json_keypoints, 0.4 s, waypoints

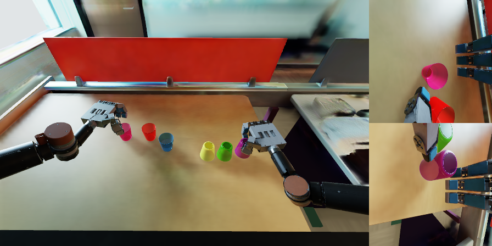R 604 -302 93, 8 -3 -100, -88 46 -9, 40, tips -99 -61 139, -111 -128 142, -72 -125 131, -45 -140 126. L 704 342 118, 6 1 -100, 93 36 6, 92, tips -102 50 143, -128 161 144, -98 175 142, -67 185 140. Base. Head 0 45. Camera 129 1 721, 71 0 -71, 0 -100 0
{"right": {"points": [593.8, -298.3, 212.5, 630.5, -315.4, 95.6, 577.5, -288.0, 90.3], "thumb": [-98.6, -60.9, 138.9], "index": [-110.9, -128.5, 142.3], "middle": [-71.9, -125.4, 130.8], "ring": [-45.3, -140.0, 126.5]}, "left": {"points": [696.3, 341.6, 238.0, 755.9, 362.2, 121.6, 651.7, 322.5, 114.8], "thumb": [-102.0, 50.3, 143.1], "index": [-128.3, 161.1, 143.6], "middle": [-98.5, 175.0, 142.4], "ring": [-67.0, 185.4, 139.6]}, "base": [0.0, 0.0, 0.000], "head": [0.000, 0.785]}

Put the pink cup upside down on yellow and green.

{"right": {"points": [594.1, -298.2, 195.9, 630.2, -315.0, 79.1, 578.8, -288.5, 73.8], "thumb": [-99.0, -61.1, 138.8], "index": [-111.0, -128.7, 142.4], "middle": [-72.1, -125.7, 131.0], "ring": [-45.1, -139.6, 126.3]}, "left": {"points": [695.0, 341.9, 208.1, 755.0, 362.6, 91.8, 649.8, 322.6, 85.0], "thumb": [-102.0, 50.5, 143.0], "index": [-128.0, 160.6, 143.7], "middle": [-98.3, 174.8, 142.5], "ring": [-67.1, 185.6, 139.6]}, "head": [0.000, 0.784]}
